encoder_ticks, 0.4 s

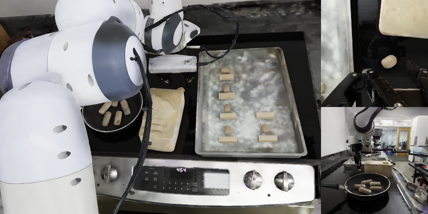R joints 7 47 -11 -91 11 133 -11, 668 -32 43, -9 -1 -100, -3 100 0, 52. Camera -4 -208 872, 56 22 -80, 14 -98 -17
2127,2588,1923,1013,2168,3559,1922,52

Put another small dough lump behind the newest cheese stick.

2126,2594,1924,1020,2168,3560,1926,53
